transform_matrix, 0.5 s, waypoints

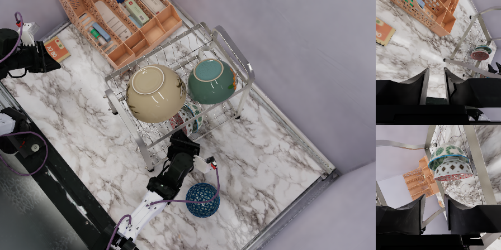R 415 -128 178, 75 47 -46, -37 -28 -88, 41. L 250 324 241, 75 -5 -65, 42 -73 54, 35. Camera 222 -401 1592, 16 19 -97, 75 -66 0
right matrix: 0.546 -0.375 0.749 0.415 -0.837 -0.276 0.472 -0.128 0.030 -0.885 -0.465 0.178; gripper: 0.041
left matrix: 0.508 0.415 0.755 0.250 0.676 -0.735 -0.050 0.324 0.534 0.536 -0.654 0.241; gripper: 0.035

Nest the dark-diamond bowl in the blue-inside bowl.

right matrix: 0.373 -0.475 0.797 0.435 -0.906 0.001 0.424 -0.099 -0.202 -0.880 -0.430 0.175
